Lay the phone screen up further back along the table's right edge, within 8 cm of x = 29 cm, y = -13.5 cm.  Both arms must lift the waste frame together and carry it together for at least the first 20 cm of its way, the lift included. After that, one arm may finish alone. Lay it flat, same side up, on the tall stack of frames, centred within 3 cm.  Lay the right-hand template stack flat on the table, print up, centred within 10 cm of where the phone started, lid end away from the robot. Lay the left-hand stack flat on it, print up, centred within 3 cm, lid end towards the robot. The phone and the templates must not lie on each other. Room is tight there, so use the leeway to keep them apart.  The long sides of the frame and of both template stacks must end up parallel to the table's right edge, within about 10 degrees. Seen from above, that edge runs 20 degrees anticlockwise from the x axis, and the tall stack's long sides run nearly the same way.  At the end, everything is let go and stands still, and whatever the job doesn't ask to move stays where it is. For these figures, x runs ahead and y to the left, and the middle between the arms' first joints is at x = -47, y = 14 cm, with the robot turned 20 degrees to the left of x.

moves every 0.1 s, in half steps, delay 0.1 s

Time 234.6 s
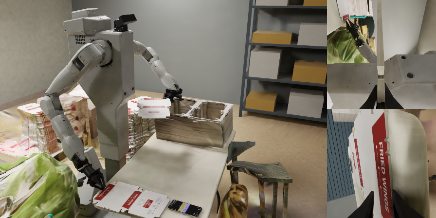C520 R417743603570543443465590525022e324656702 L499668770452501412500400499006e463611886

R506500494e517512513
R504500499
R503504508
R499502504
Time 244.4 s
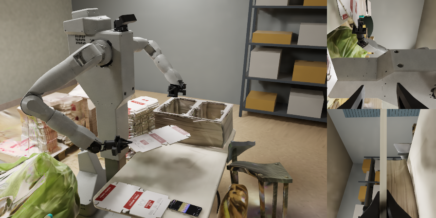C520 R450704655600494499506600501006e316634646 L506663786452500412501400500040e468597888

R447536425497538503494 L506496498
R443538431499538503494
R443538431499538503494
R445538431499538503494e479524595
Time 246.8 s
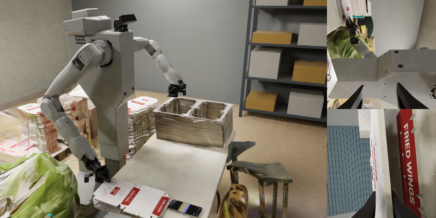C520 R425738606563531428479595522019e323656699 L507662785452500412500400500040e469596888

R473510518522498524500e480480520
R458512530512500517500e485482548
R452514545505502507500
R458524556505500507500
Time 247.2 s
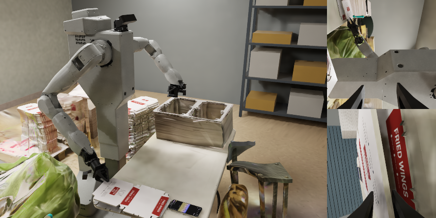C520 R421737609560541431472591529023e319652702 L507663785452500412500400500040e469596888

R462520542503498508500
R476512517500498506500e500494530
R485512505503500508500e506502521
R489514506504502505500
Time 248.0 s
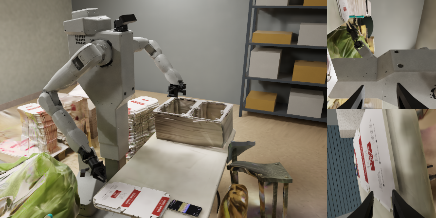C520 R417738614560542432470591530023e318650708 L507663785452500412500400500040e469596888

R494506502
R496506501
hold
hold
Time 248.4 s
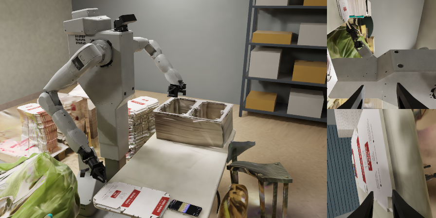C520 R416739614559543432469590530023e318650708 L507663785452500412500400500040e469596888

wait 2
R499492504496500495500
R498484507495500491500
R495468517489498483536
R492456524483498476536e505492549
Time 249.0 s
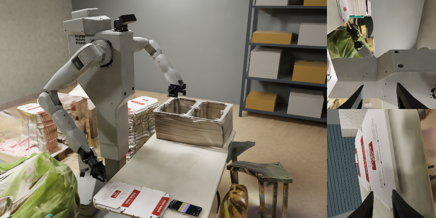C520 R417735615563535431475594525037e318650710 L507663785452500412500400500040e469596888

R490458525481496477522e510494550
R492462524479496478505
R496476518486496484500
R497486510493498492500
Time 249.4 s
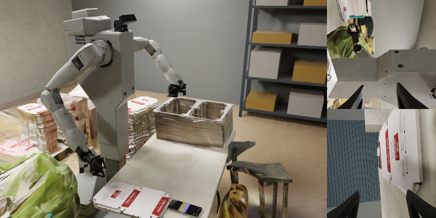C520 R416727619569515429489599511059e319648716 L507663785452500412500400500040e469596888

R498492505
R499496503
hold
hold
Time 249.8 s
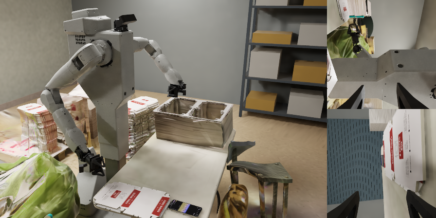C520 R415727620569514430490599510059e319648717 L507663785452500412500400500040e469596888

hold
hold
hold
hold
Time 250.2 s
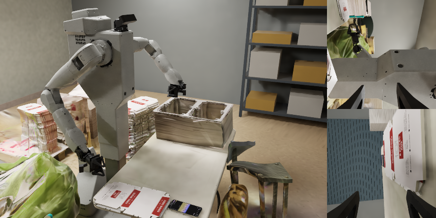C520 R415727620570514429490599510059e319648717 L507663785452500412500400500040e469596888

hold
hold
hold
hold
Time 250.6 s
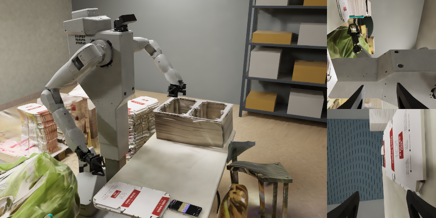C520 R415727620570514429490599510059e319648717 L507663785452500412500400500040e469596888

hold
hold
hold
hold
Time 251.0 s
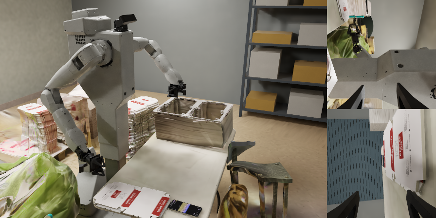C520 R415727620570514429490599510059e319648717 L507663785452500412500400500040e469596888

done
